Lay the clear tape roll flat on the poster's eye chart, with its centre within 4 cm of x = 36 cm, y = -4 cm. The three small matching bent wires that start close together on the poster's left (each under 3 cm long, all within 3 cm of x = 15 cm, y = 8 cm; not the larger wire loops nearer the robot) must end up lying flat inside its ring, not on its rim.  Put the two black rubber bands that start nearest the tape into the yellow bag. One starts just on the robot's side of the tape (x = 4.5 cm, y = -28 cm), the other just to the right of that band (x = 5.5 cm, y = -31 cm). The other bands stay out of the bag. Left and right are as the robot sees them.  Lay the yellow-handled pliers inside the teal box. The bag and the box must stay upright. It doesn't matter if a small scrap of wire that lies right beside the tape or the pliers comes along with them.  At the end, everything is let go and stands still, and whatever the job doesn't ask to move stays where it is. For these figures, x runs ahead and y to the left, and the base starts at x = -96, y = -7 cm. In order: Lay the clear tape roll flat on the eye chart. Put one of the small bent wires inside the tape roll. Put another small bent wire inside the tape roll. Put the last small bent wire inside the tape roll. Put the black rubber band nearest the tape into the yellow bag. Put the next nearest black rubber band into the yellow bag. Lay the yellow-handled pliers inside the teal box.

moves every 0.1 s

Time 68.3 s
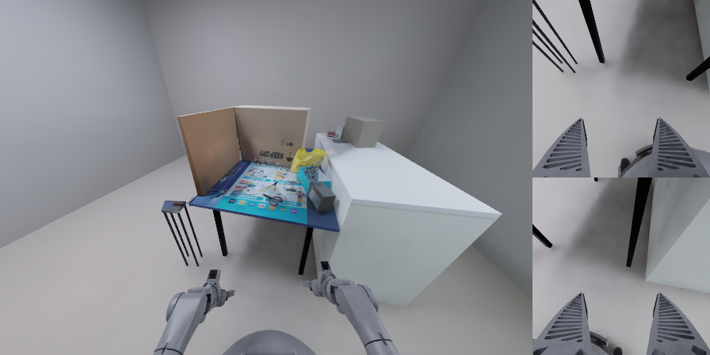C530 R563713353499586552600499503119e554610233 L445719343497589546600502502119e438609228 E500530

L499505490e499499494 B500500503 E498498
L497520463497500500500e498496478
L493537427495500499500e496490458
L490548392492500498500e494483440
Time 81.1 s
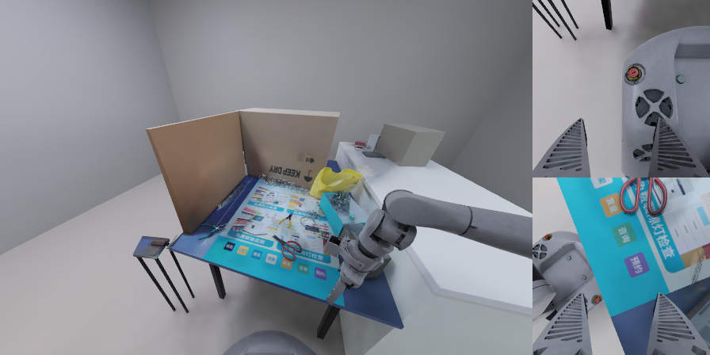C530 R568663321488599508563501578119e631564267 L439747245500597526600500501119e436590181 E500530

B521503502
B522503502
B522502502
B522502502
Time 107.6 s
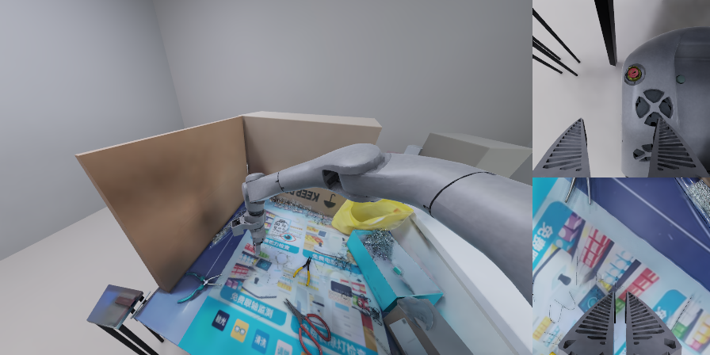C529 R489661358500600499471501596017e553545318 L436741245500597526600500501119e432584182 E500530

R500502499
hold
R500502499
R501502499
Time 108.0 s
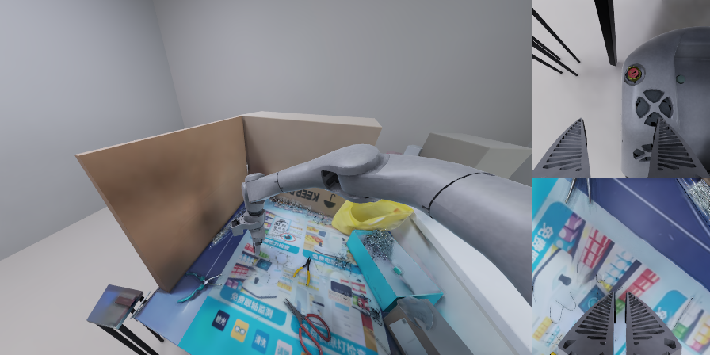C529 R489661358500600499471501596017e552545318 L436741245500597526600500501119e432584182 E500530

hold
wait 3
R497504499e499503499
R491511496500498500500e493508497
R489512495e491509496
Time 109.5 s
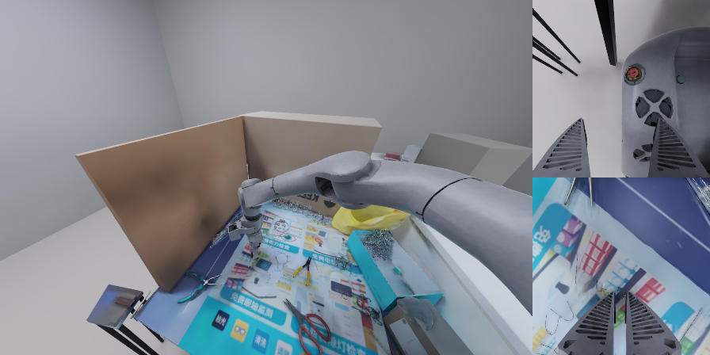C529 R486666356500600499469501595017e549548316 L436741245500597526600500501119e432584182 E500530

hold
hold
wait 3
R500501500501500501495
R500501500501500501495
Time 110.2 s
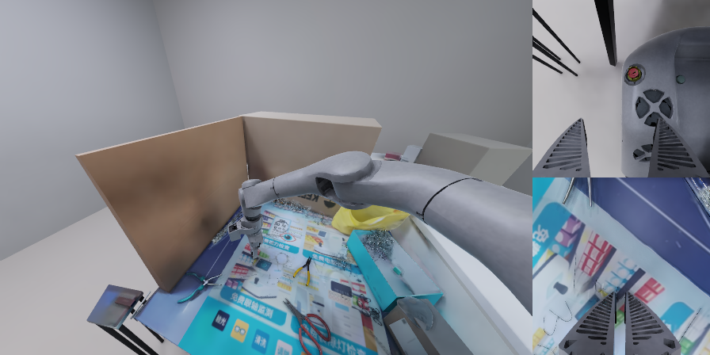C529 R486666356500600500469500595015e550548317 L436741246500597526600500501119e432584182 E500530

R501501499500500500495
R500501500499500500495
R500501500499500500495
R500501499500500500495
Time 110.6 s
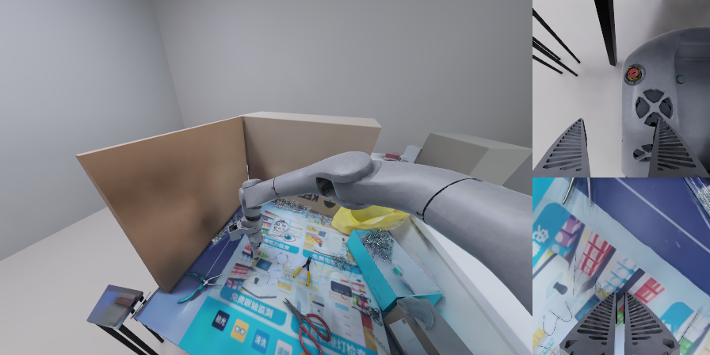C529 R486666357500600499469500595012e550548317 L436741246500597526600500501119e432584182 E500530

R504488503500500500495
R508476508500500500509
R512470516
R513470518
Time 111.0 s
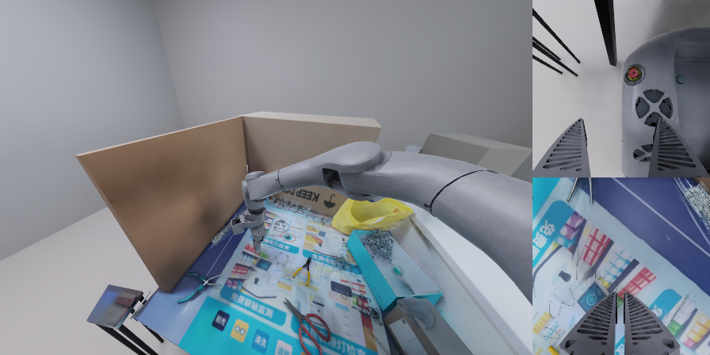C529 R490658360500600500469500595012e553543318 L436741246500597526600500501119e432584182 E500530

R507481512
R501492505
R498498500
R499498500
hold
R499498500
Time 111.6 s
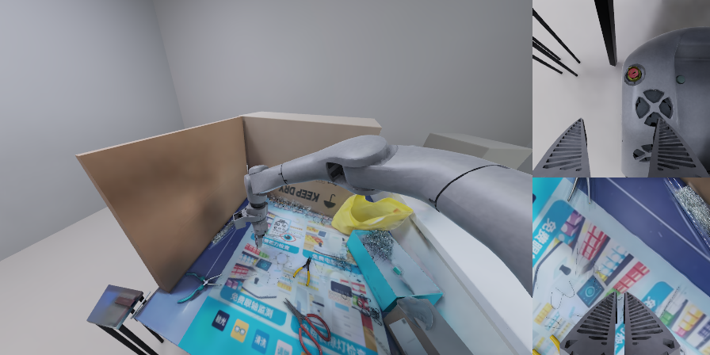C529 R491655362500600500469500595012e555541319 L436741246500597526600500501119e432584182 E500530

hold
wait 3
R501502507e499502500
R507505527503500502500e504506500
R518510550507499504500e511511499
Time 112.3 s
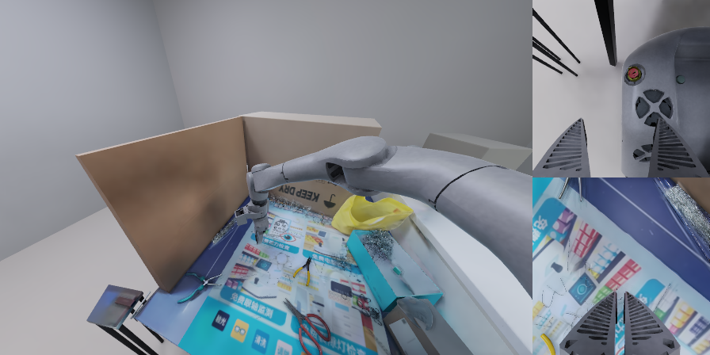C529 R492655370497600503468497595012e555542319 L436741246500597526600500501119e432584182 E500530

R534514567509498504500e517515499
R548515573510497503500e518518498
R557514568510496501500e518519497
R561513555508496499500e517517496
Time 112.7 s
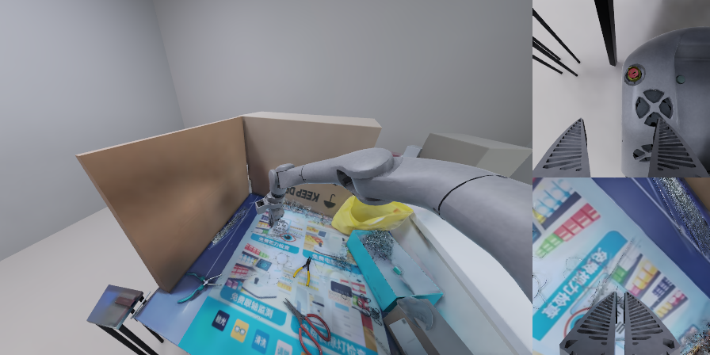C529 R511659398493598516464483592012e562547318 L436741246500597526600500501119e432584182 E500530

R554511539505497498500e513514496
R537508522503498498500e508510497
R516505508e505505499
R504504501
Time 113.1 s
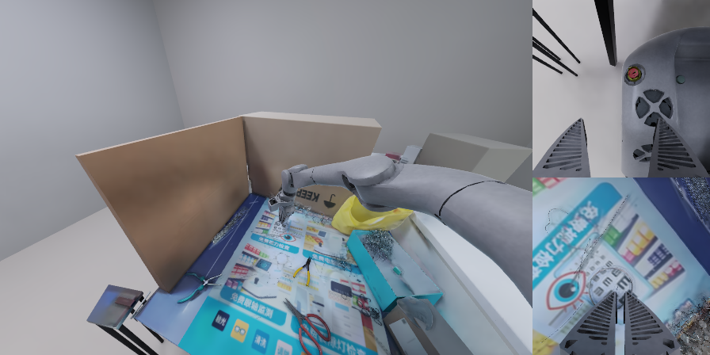C529 R523661406495598520461480590012e565551317 L436741246500597526600500501119e432584182 E500530

R501503500
R501503499
R501503499
R501503499
R501502499
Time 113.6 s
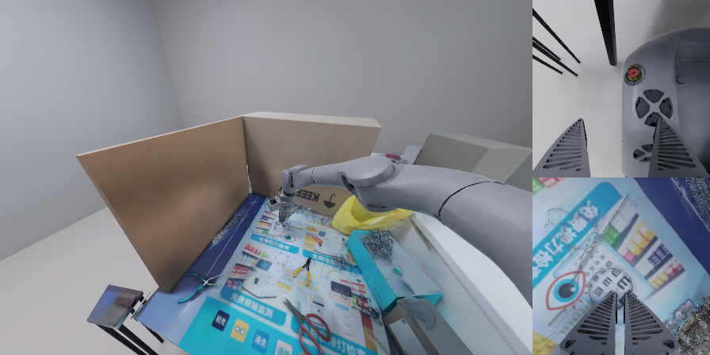C529 R523662406495598520461480590012e565551317 L436741246500597526600500501119e432584182 E500530

hold
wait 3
R501503500
R501506499
R501505499500500500514
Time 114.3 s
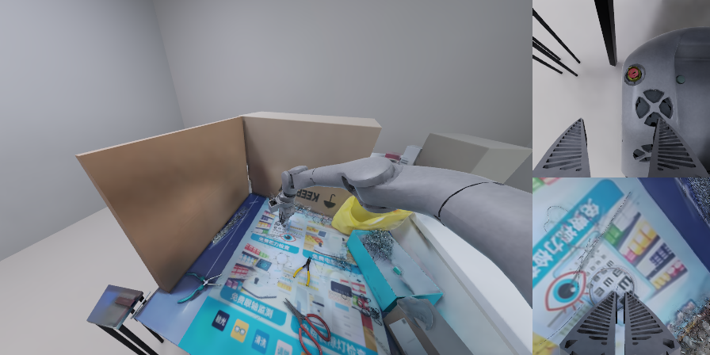C529 R523663406495598520461480590015e565551317 L436741246500597526600500501119e432584182 E500530

R501503499500500500507
R500501500
hold
R498488495
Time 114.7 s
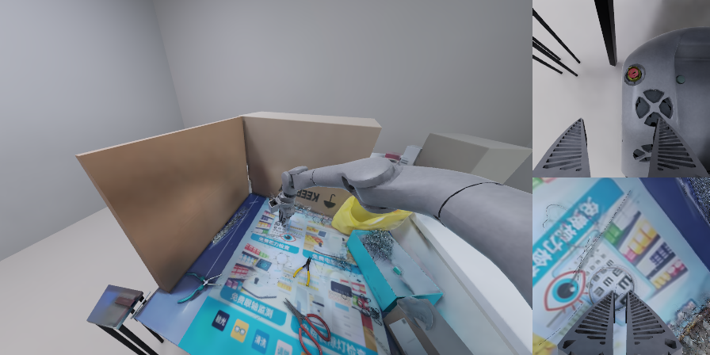C529 R523663405495598520461480590019e566550317 L436741246500597526600500501119e432584182 E500530

R495476490
R493469489
R492470487
R495482492
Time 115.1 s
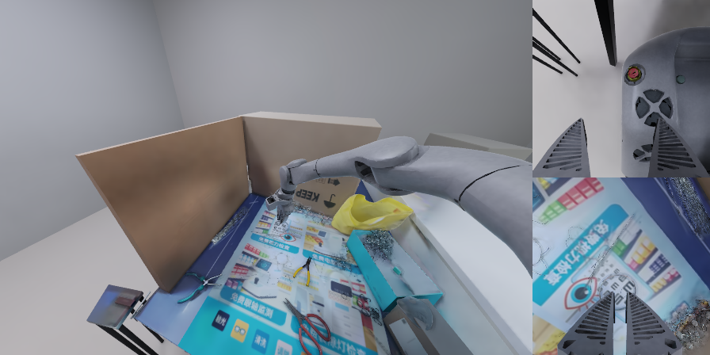C529 R520653400495598520460480590019e572541319 L436741246500597526600500501119e432584182 E500530

R500492499
R500498500
hold
hold
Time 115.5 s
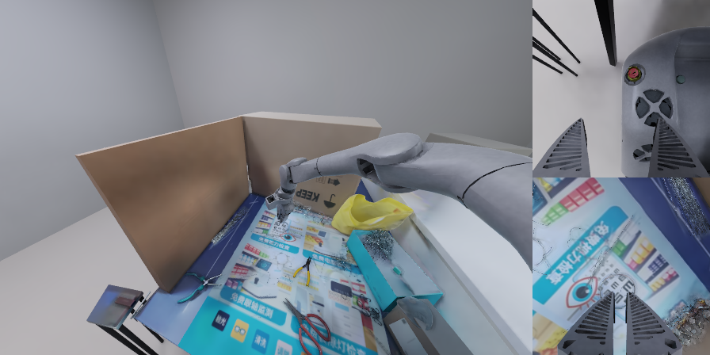C529 R520652399495598520460480590019e573539319 L436741246500597526600500501119e432584182 E500530

hold
hold
hold
hold
R491502492499501501500e498499500
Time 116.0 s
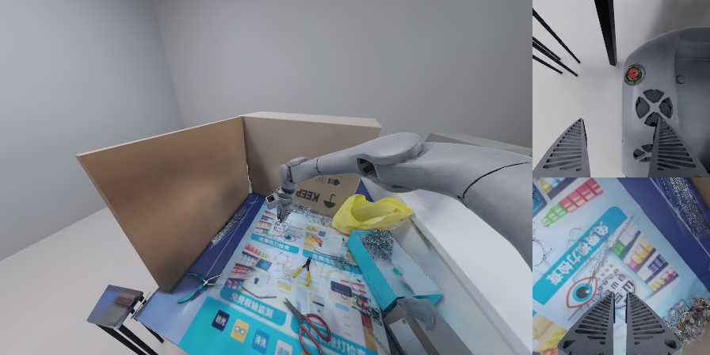C529 R519652399495598520461480590019e572539319 L436741246500597526600500501119e432584182 E500530

R468509469496502502500e491499502
R447516439492504502500e482498502
R442520412489504500500e476497503
R456519401488503496500e476496502
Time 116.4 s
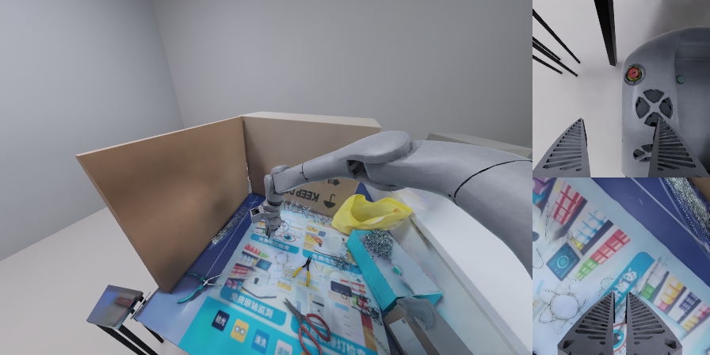C529 R502659372494600508468491594019e566538320 L436741246500597526600500501119e432584182 E500530

R475514409489502494500e478497501
R490508439493500495500e486497500
R497503475498499497500e494499500
R498500495
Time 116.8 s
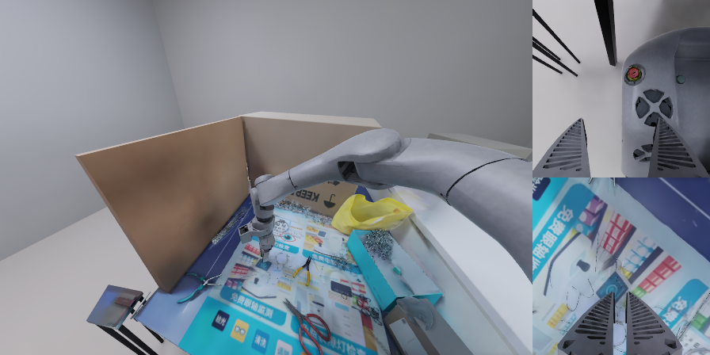C529 R498662351500600499469501595019e561537320 L436741246500597526600500501119e432584182 E500530

R498500500
R498500500
R498500500
R498500500
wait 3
R496504498e498503500
R489510495e492509499
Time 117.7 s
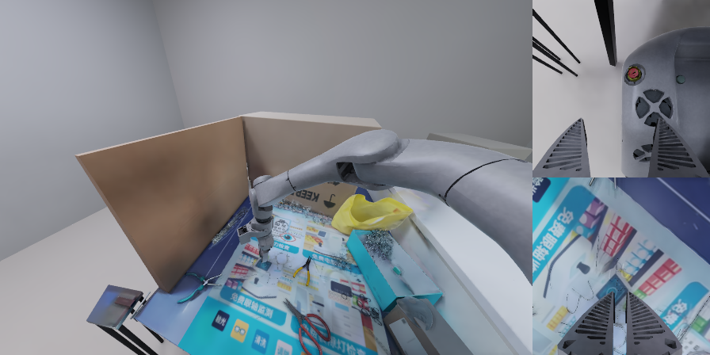C529 R496663350500600500468501595019e560538320 L436741246500597526600500501119e432584182 E500530

R488511495500499500500e490510498
R494507497e495506499
R499502500
hold
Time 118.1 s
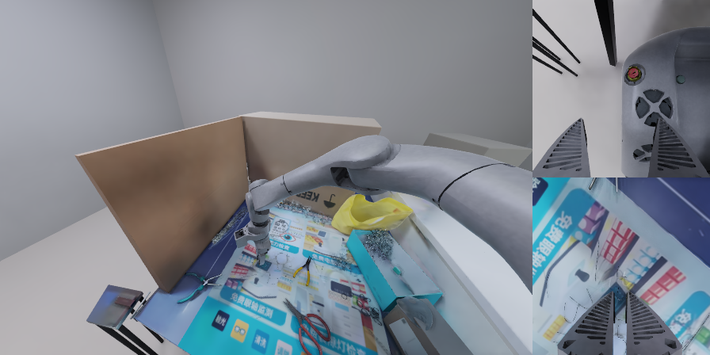C529 R494665349500600500468500595019e558541319 L436741246500597526600500501119e432584182 E500530

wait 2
R500501500
R500503500
R500504500
R499503499
hold
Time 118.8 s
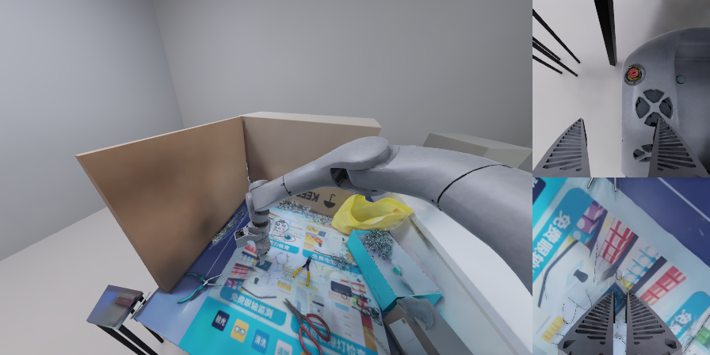C529 R494666350500600500468500595019e558541319 L436741246500597526600500501119e432584182 E500530

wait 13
R500502499500500500495
R500502499500500500495
R501501499499500500495
R501501500500500500495
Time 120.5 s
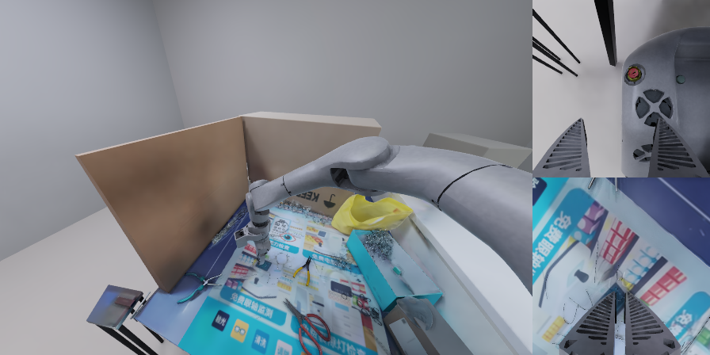C529 R494666350500600499468501595013e558541319 L436741246500597526600500501119e432584182 E500530

R500501500500500500495
R501501499500500500495
R504488504500500500495
R507475509500500500495
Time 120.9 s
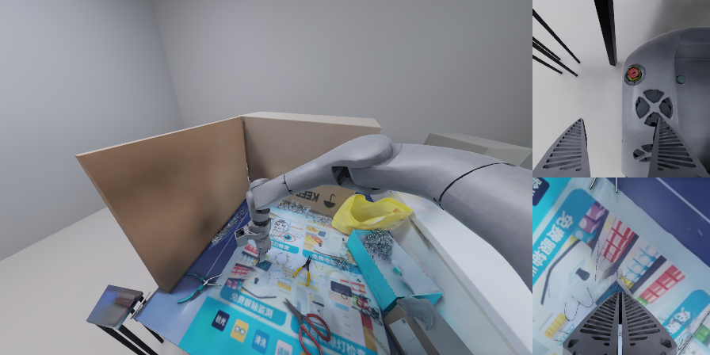C529 R495663350500600499468501595001e559539319 L436741246500597526600500501119e432584182 E500530

R509470517
R509471520
R506483514
R503494508
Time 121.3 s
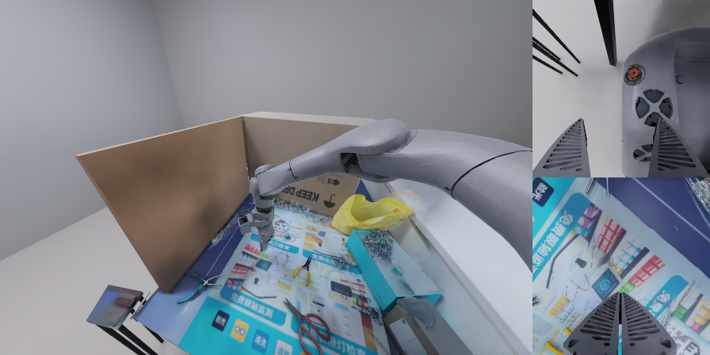C529 R497655356500600499468501595000e561533320 L436741246500597526600500501119e432584182 E500530

R501499502
hold
hold
R501503498500500500510
R500505496500500500510
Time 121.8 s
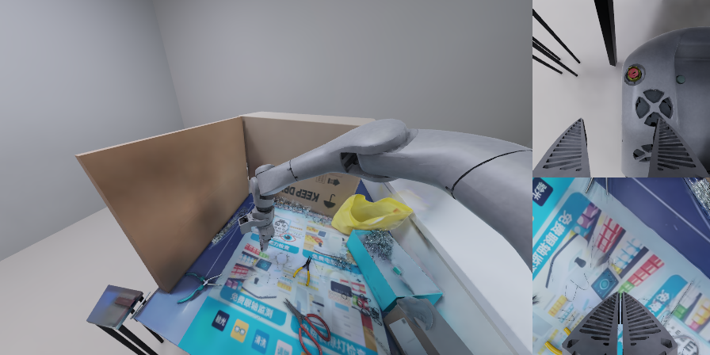C529 R497655356500600500468500595006e561533320 L436741246500597526600500501119e432584182 E500530

R500507494500500500506
R501507494
R502507494
R502506494
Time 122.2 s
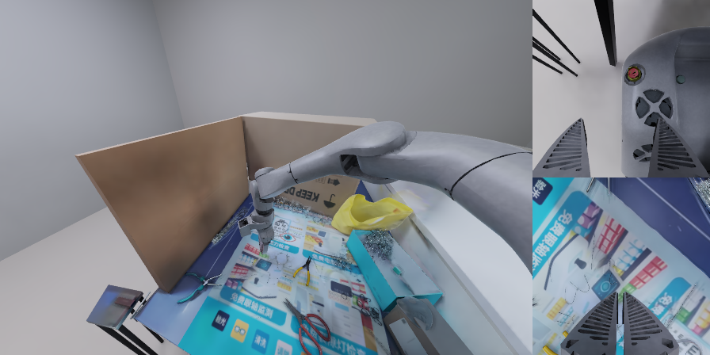C529 R497657355500600500467500594008e561534320 L436741246500597526600500501119e432584182 E500530

R502505494
R501505494499501500511
R501505495499501500511
R501505495499501499506
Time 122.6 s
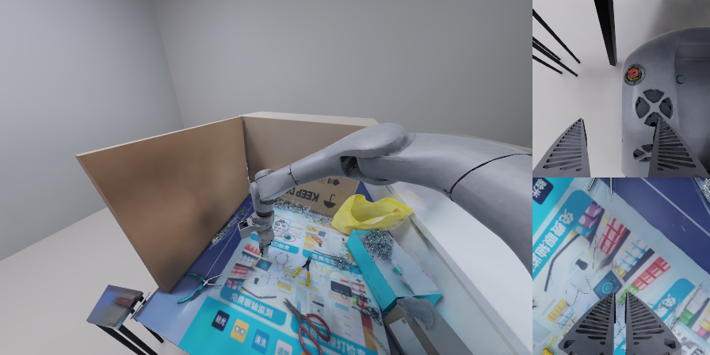C529 R497658354500600500467500594017e562535320 L436741246500597526600500501119e432584182 E500530

R501505495
R502504495
R502504496
R502504495
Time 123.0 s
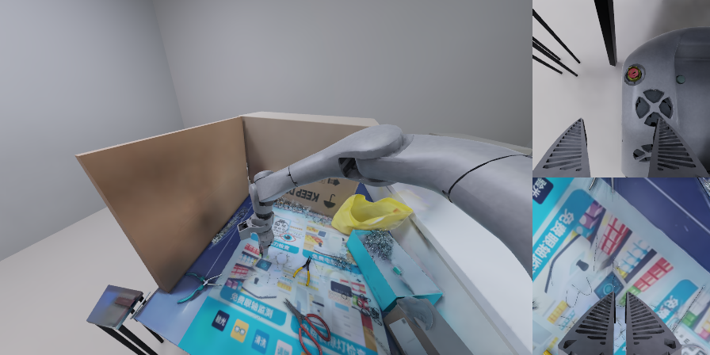C529 R497659353500600500467500594018e561536320 L436741246500597526600500501119e432584182 E500530

R502505495
R502505495
R502504496
R502504495
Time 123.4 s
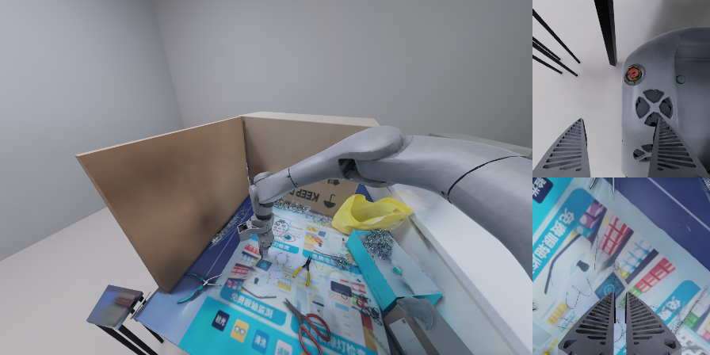C529 R497660352500600500467500594018e561536320 L436741246500597526600500501119e432584182 E500530

R502504495
R502504495
R501504495
R501504496
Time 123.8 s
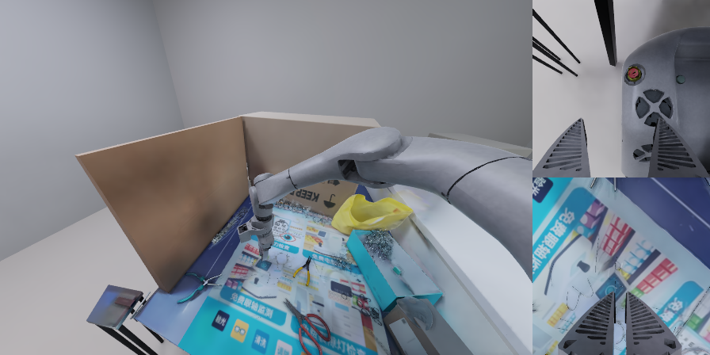C529 R497661351500600500467500594018e561537320 L436741246500597526600500501119e432584182 E500530

R502503497
R502502497
R501501498
R501501498
R501501498
R501501498
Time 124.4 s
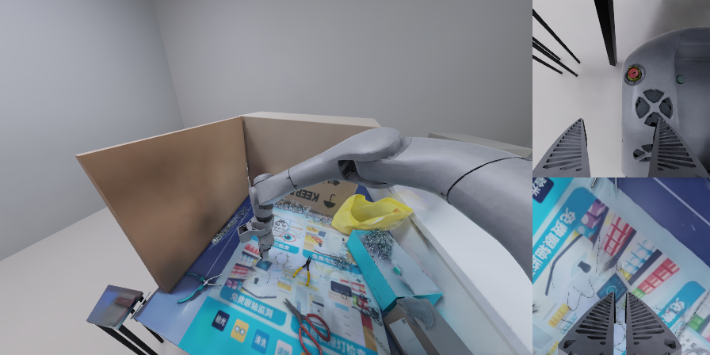C529 R497661351500600499468501595018e561537320 L436741246500597526600500501119e432584182 E500530

R501501499
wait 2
R497505498500501500500e498505500
R490513496500504500500e492513498
R487514495500505501500e489515498
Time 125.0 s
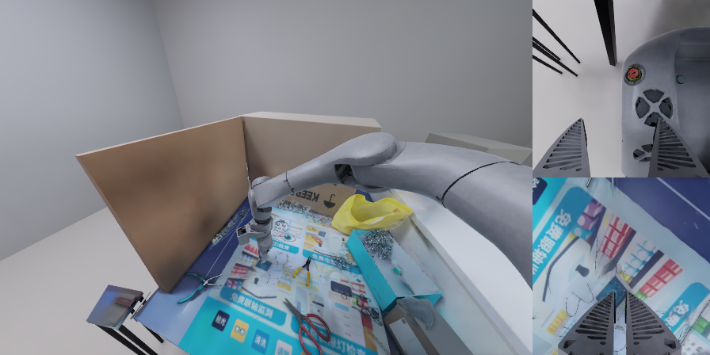C529 R495664350500600499471501596018e559540319 L436741246500597526600500501119e432584182 E500530

R492508496e494509499
R497502498
R498499500
R498499501
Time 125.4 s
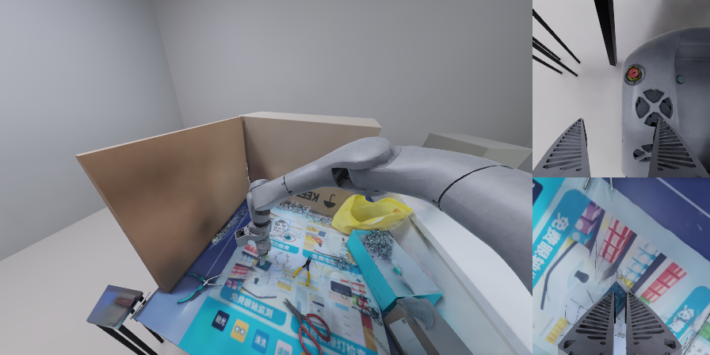C529 R494666349500600499473501596018e558541319 L436741246500597526600500501119e432584182 E500530

R498499501
R498499501
hold
hold
R500501500
R500502500
R500502500
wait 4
R499502501
R499502500
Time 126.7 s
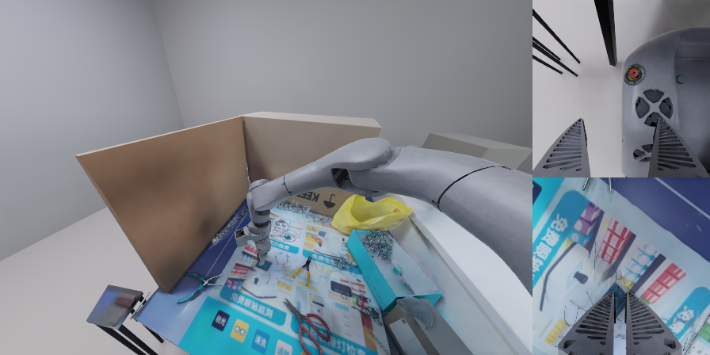C529 R494666349500600499473501596018e558542319 L436741246500597526600500501119e432584182 E500530

hold
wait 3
R500501500500500500495
R500502500500500500495
R500502499500500500495
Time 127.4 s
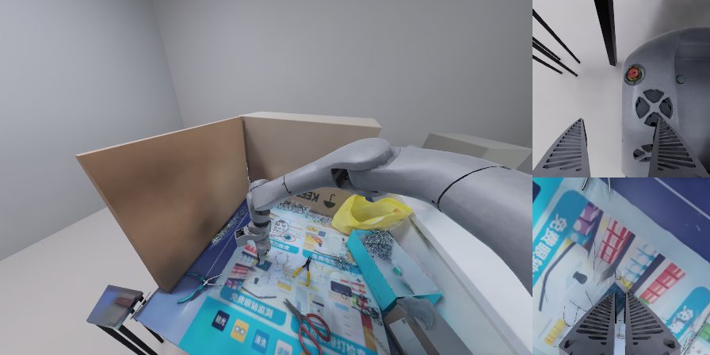C529 R494666350500600499473500596014e558542319 L436741246500597526600500501119e432584182 E500530

R500502499500500500495
R500502499500500500495
R500501498500499500495
R503488503500500500495
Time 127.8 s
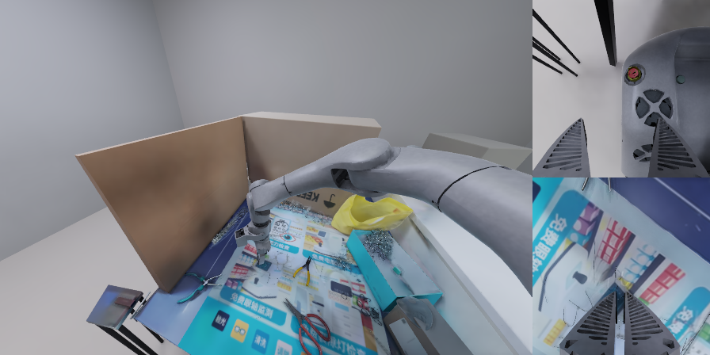C529 R494665350500600500472500596012e558541319 L436741246500597526600500501119e432584182 E500530

R506476508500500500495
R509470516500500500509
R509471520
R506483515
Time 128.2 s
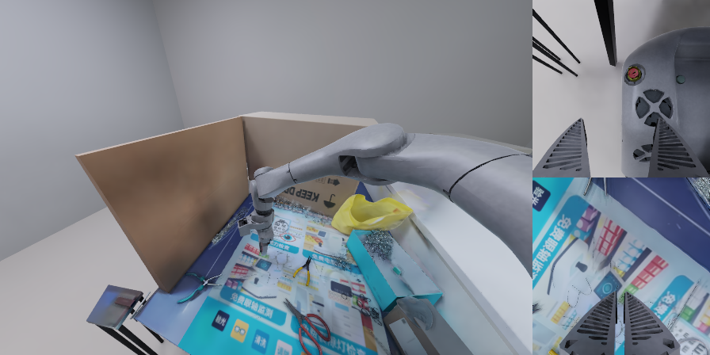C529 R497656355499600499472501596012e561535320 L436741246500597526600500501119e432584182 E500530

R503493508
R502499501
hold
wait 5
R499501507e499502500
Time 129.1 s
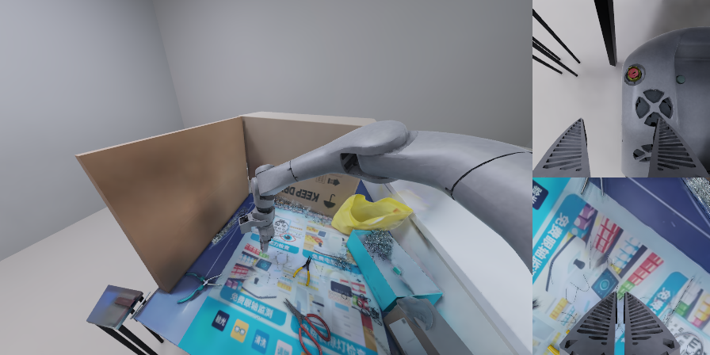C529 R497655356500600500472500596012e562534320 L436741246500597526600500501119e432584182 E500530

R498503526502500503500e501507500
R500507549505499506500e506514499
R510510565507498507500e509520498
R525512572507497505500e509524497
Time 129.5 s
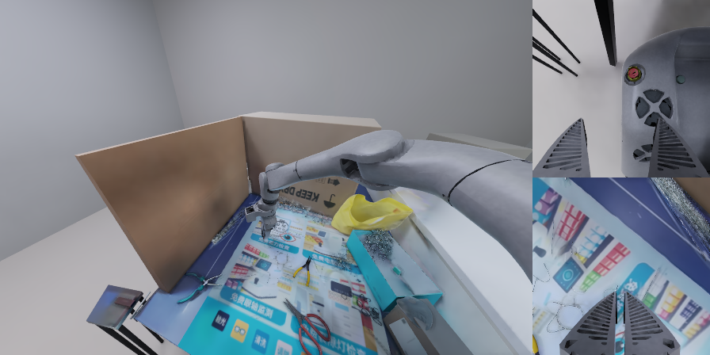C529 R500656378492599508469490595012e563539320 L436741246500597526600500501119e432584182 E500530

R542513569507496502500e509526496
R555514560506496499500e509525495
R561514545504496496500e508523495
R553511530503496496500e506518495
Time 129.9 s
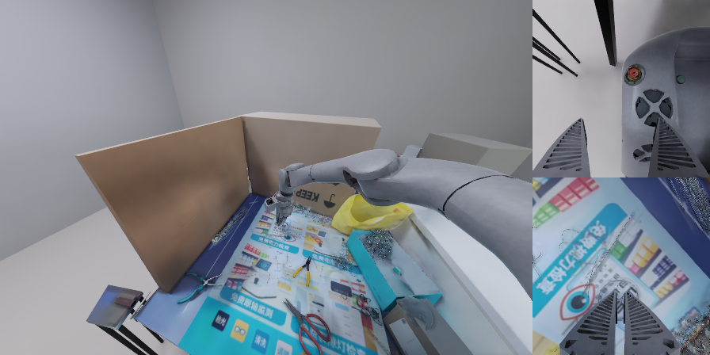C529 R521660401494599516463483591012e566548318 L436741246500597526600500501119e432584182 E500530

R535509515501497497500e505512497
R517506504e502506498
R503503500
R499502499
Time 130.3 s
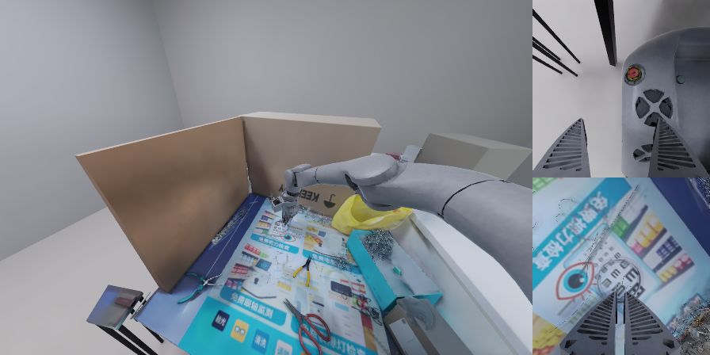C529 R528662404496599517461483590012e567550317 L436741246500597526600500501119e432584182 E500530

R499502499
R499501499
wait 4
R500503500502501500500
R500506500504501501500
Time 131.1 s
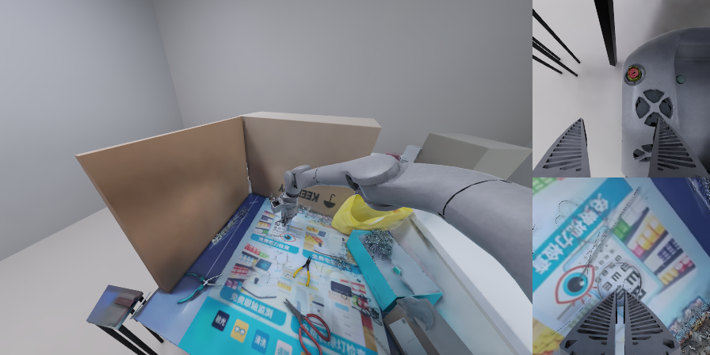C529 R526663403495598518461482590012e568550317 L436741246500597526600500501119e432584182 E500530

R503503501503501501514
R505500501501501500507
R503498502
R502498502
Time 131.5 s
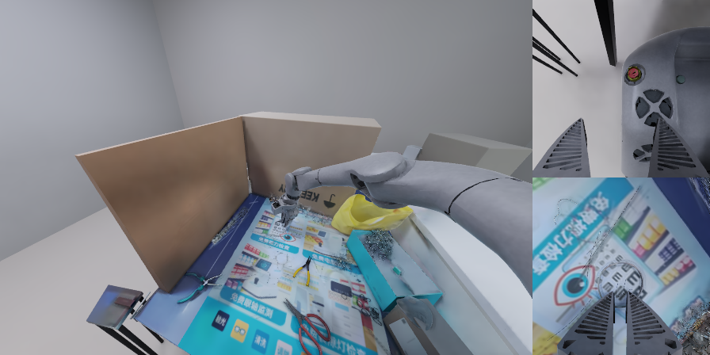C529 R527664403495598519461480590020e571548317 L436741246500597526600500501119e432584182 E500530

R499486499
R496475494
R492470490
R491471488
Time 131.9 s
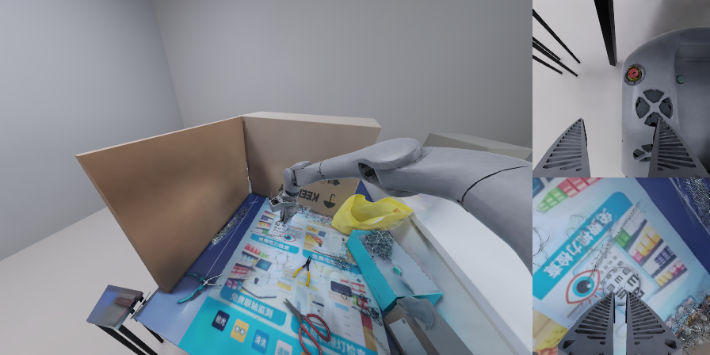C529 R524655399495598519461480590019e575541318 L436741246500597526600500501119e432584182 E500530

R495482493
R499492500
R500498501
hold
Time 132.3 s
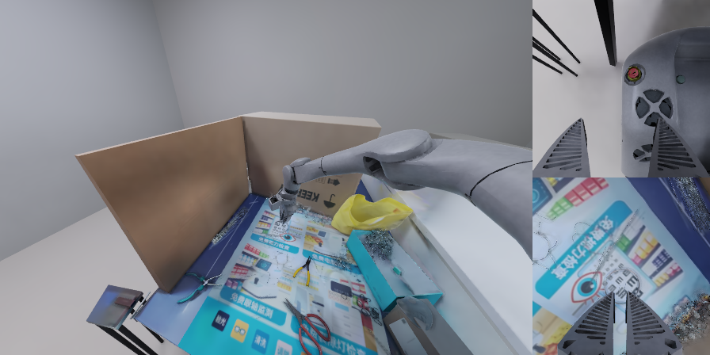C529 R524652398495598520461480590019e576537319 L436741246500597526600500501119e432584182 E500530

hold
R492501496e497500501
R472505483498503502500e489501502
R449510463495505503500e478503503
R437516442493506502500e470505503
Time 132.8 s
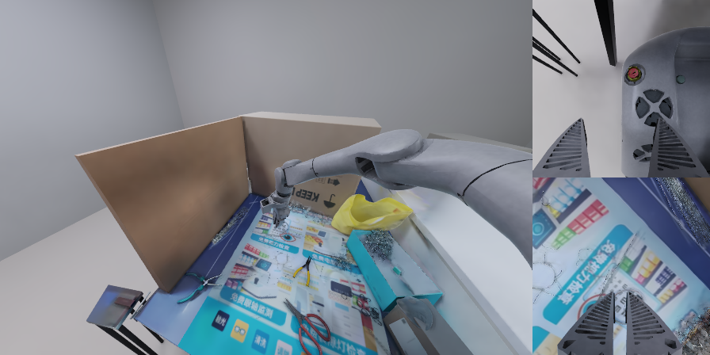C529 R510654389493598516467483593019e570538319 L436741246500597526600500501119e432584182 E500530

R437520424491506500500e465507502
R445520413489505498500e464507500
R460516414489503495500e466507498
R475511427492501494500e472506498
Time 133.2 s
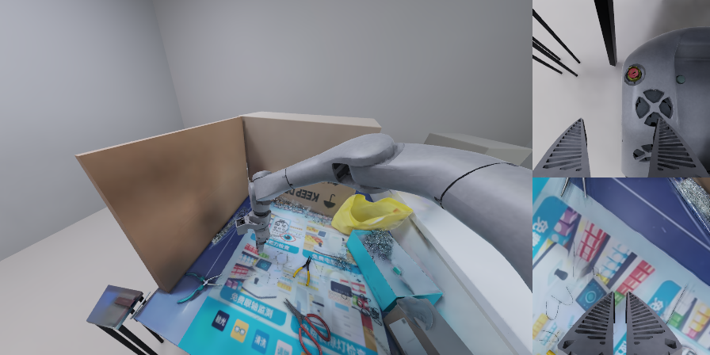C529 R491661357497600503474497596019e558540319 L436741246500597526600500501119e432584182 E500530

R486507451495500496500e483504498
R495504478497500498500e493502499
R499501494
R500501498
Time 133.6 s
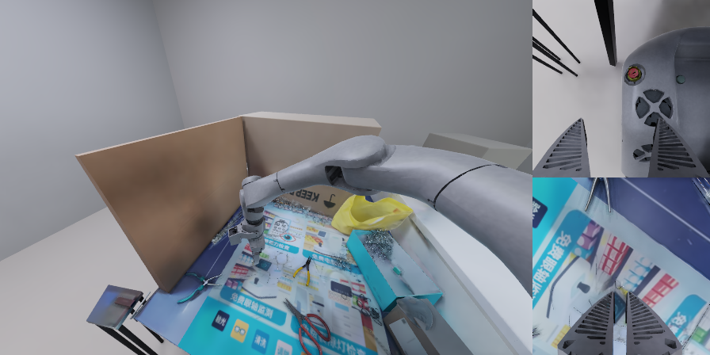C529 R488662348500600499474501597019e554541319 L436741246500597526600500501119e432584182 E500530

R500501498
hold
R500501498
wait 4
R497504499500498500500e498502499
R490510496500495500500e492506498
R487512496501493501500e491507497
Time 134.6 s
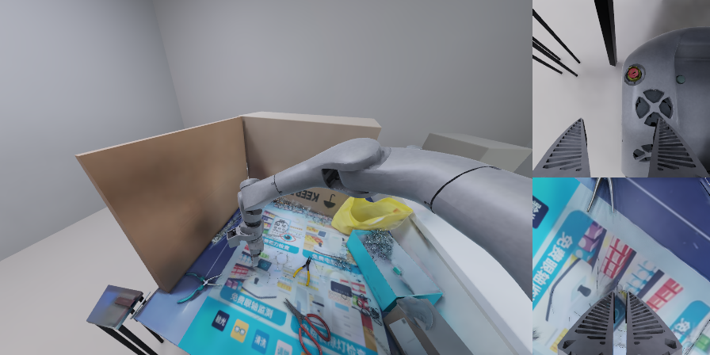C529 R487664347500600499471501596019e552542318 L436741246500597526600500501119e432584182 E500530

R491507497501495501500e495504499
R497502501
R499501502
R499501502
R499500502
